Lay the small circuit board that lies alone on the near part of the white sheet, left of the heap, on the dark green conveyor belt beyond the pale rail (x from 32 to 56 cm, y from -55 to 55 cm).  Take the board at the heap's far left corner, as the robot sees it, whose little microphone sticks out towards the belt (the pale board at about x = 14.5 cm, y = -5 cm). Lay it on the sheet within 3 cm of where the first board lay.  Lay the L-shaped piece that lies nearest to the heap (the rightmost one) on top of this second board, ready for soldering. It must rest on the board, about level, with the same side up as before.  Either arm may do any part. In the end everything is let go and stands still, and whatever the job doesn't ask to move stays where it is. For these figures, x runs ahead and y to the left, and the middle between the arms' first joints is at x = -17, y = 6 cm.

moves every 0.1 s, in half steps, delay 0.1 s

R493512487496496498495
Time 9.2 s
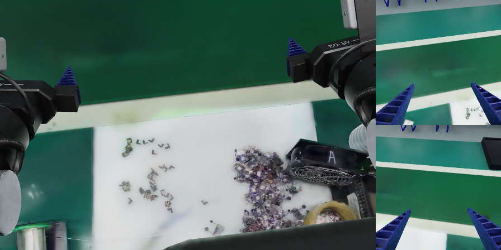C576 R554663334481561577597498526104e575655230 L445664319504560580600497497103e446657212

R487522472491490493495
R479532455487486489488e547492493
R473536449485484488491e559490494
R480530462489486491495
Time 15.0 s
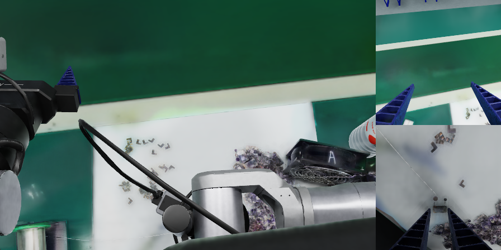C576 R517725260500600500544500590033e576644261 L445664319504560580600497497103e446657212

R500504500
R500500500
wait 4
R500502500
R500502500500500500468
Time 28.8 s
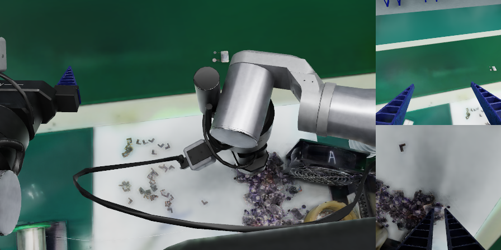C576 R529720296504599488462512592021e577625279 L445664319504560580600497497103e446657212

R498492502
hold
hold
R487494489
R474488477
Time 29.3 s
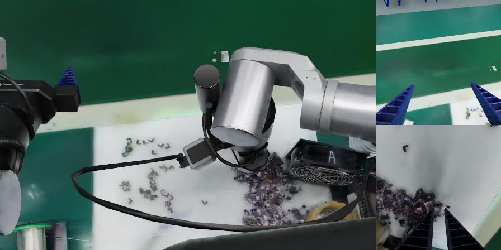C576 R528719295504599488462512592021e578625280 L445664319504560580600497497103e446657212

R464490456504498502490
R468494440508498503490
R471496433506496503490
R477500433506498503490
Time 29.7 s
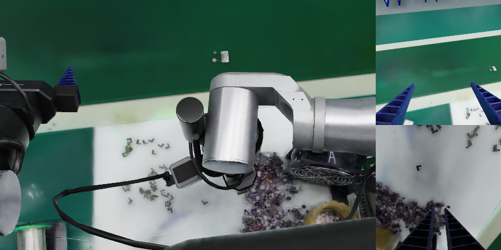C576 R522717287503600493462508592021e577626279 L445664319504560580600497497103e446657212

R483504430506498503490
R488506428504496502490
R487510436504498502490e499532474
R490514445504498502490e499530474
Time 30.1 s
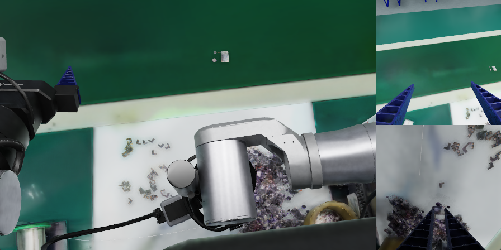C576 R518718273501600498462502592021e576631275 L445664319504560580600497497103e446657212

R493514451
R496510463502500502490
R495508471
R497506475
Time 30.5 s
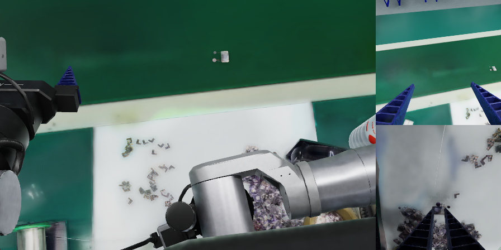C576 R517720266500600500462500592021e576635272 L445664319504560580600497497103e446657212

R498508484
R498510486
R499510488
R499510490
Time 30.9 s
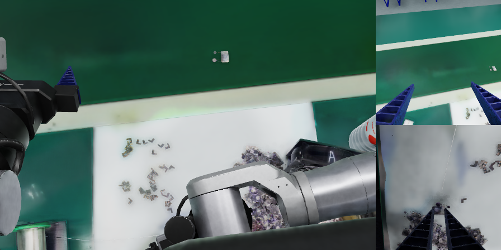C576 R517722263500600500462500592021e575636271 L445664319504560580600497497103e446657212

R499510490
R499510488
R499508490
R499504494
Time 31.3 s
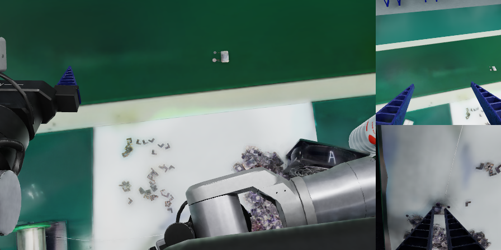C576 R516723261500600500462500592021e575637270 L445664319504560580600497497103e446657212

hold
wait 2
R500502500502500500514
R500500500502500500512
R500500498500500500509
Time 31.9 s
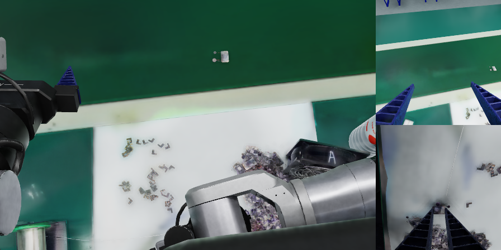C576 R516724261500600501462499592027e574637270 L445664319504560580600497497103e446657212

hold
hold
hold
R500494500
R500488500
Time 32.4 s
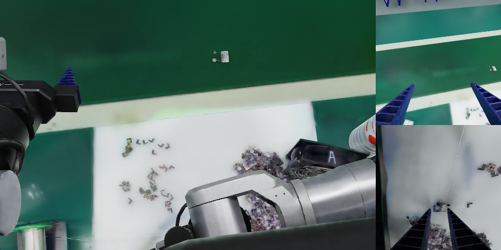C576 R516723260500600500462500592032e574637270 L445664319504560580600497497103e446657212

R500476502
R500468504
R500480504
R500494504
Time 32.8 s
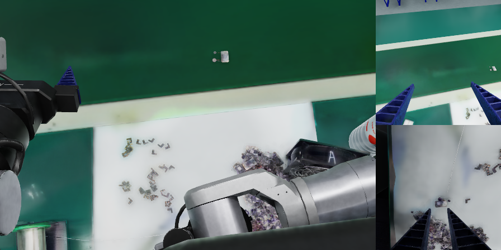C576 R516719260499600500462500592032e575636271 L445664319504560580600497497103e446657212

R502498504
R502498504
R502498504
R502500504
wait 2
R489502525500494500491
R481502542500488500491
R479502544500490500495
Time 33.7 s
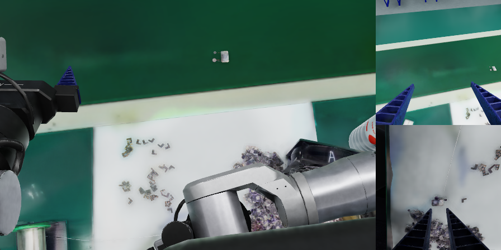C576 R515719263500600500458500591026e574635272 L445664319504560580600497497103e446657212

R488502523
R490508517500498500500
R488512517500494500500
R488510517
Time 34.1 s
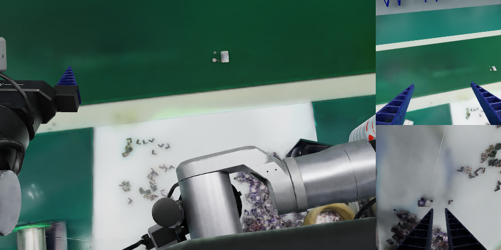C576 R513720269500600500454500589023e571634274 L445664319504560580600497497103e446657212

R491508513500498500500
R491506511500496500500
R493506509
R493506507
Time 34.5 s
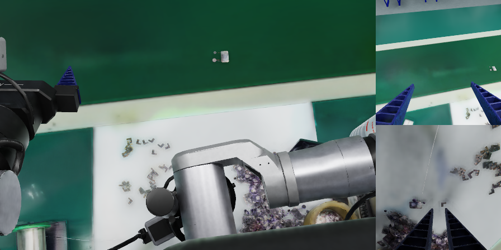C576 R511722272500600500452500588023e569634274 L445664319504560580600497497103e446657212

R493506509500498500500
R491506509
R493504505
hold
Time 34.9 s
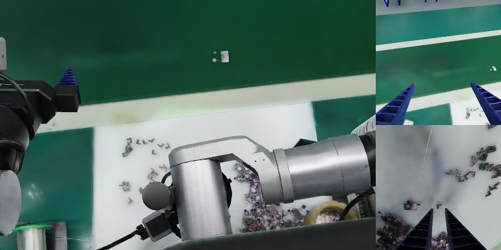C576 R510723273500600500451500587023e568634274 L445664319504560580600497497103e446657212

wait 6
R498502498
R496506498
R498508498
R502508498
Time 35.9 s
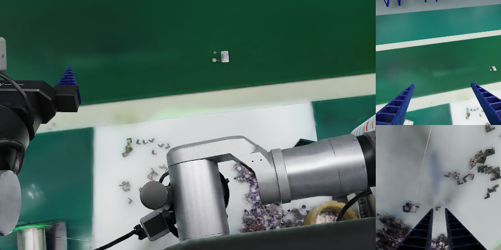C576 R509723273500600500451500587023e567634274 L445664319504560580600497497103e446657212

R502506498
R500506498
R500506498
R502506498
